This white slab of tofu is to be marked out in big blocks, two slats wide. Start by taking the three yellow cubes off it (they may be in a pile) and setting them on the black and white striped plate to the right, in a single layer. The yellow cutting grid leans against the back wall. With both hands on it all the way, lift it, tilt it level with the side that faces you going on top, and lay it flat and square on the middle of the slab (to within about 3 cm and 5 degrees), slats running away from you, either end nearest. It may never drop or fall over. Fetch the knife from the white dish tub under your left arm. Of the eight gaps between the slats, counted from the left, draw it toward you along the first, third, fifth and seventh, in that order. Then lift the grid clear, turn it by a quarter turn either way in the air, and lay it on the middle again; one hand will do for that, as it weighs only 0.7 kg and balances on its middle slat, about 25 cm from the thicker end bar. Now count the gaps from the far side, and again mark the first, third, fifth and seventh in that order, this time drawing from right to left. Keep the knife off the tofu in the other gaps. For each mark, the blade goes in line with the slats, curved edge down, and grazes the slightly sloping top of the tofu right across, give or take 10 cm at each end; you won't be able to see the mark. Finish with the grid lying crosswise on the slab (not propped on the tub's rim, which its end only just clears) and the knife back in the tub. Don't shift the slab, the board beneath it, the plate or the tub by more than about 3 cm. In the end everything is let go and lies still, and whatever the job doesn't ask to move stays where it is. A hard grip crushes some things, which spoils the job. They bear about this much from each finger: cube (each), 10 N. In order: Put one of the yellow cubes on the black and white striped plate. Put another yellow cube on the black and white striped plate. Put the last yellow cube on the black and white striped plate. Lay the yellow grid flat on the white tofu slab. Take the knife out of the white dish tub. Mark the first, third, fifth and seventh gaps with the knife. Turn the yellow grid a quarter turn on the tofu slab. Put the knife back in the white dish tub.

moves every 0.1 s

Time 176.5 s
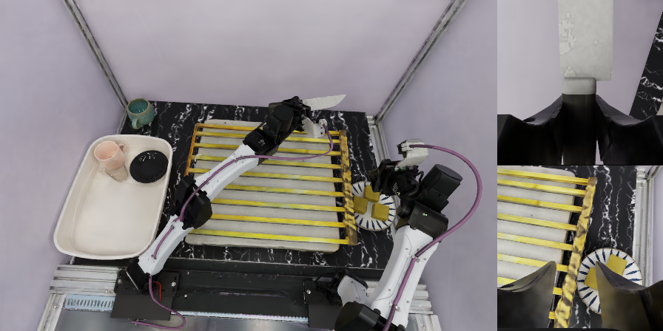C560 R596672348489543590599500512044 L544673414562511577517595473031

L487535522520502546490
L492543520516502541490
L498549517513502537490
L505554512507501528490
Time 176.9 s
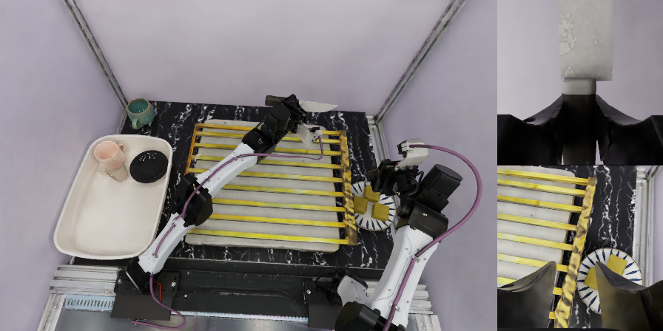C560 R596672348489543590599500512044 L542679419560516578485599491031

L509558509503500520490
L511555507500500513490
L510545506499499509490
L509533504500499506490
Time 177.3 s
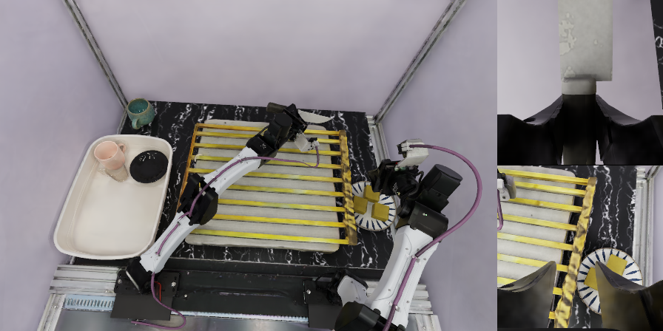C560 R596672348489543590599500512044 L544692421558522578474596492031

L508525502500499505490
L506520499499500504490
L506516498500500504490
L505514498500500504490
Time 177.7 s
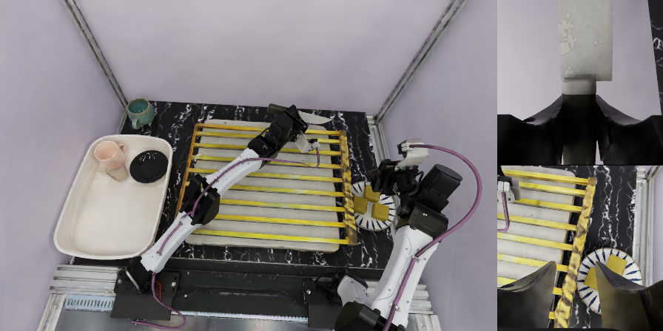C560 R596672348489543590599500512044 L545694422558522579474596493031

L505515498499500504490
L504516498499500504490
L504516498499500504490
L504516498499500504490
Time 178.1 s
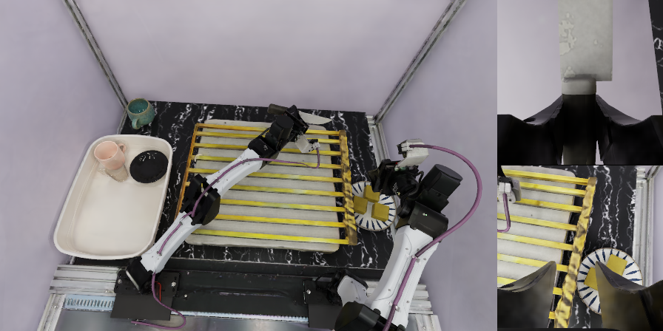C560 R596672348489543590599500512044 L545695421558522579473596493031

L503514499499500503490
L501511500
L499504501
L498498501
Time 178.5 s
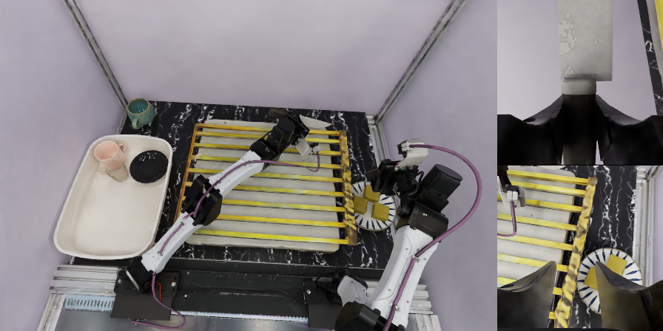C560 R596672348489543590599500512044 L546699421557524578470595492031

L498497501
L498497501
L498497501
L499503501
L499509501
L499515501
L499521501
L499520501
